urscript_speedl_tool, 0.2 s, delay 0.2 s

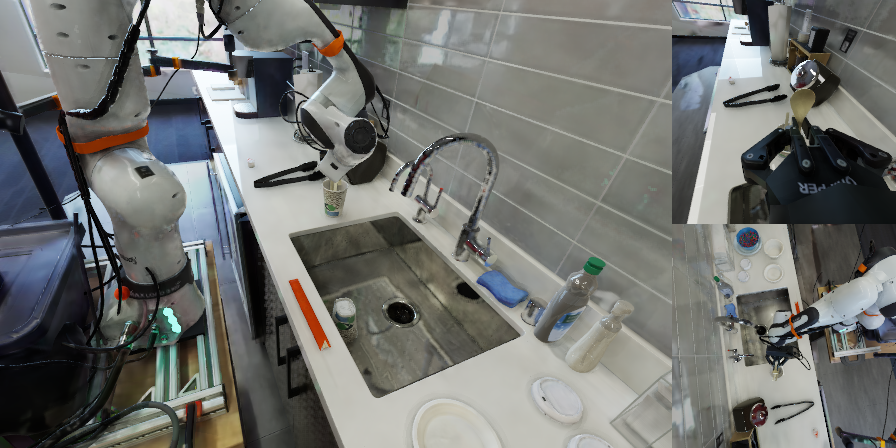R 34 407 934, -9 51 86, 99 -6 14, 15. Camera 803, 3 57 82, 100 -6 0

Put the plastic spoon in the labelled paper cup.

speedl(in_tool([0.023, -0.004, 0.022, -0.02, 0.05, 0.06]), a=5)
rq_move(255)
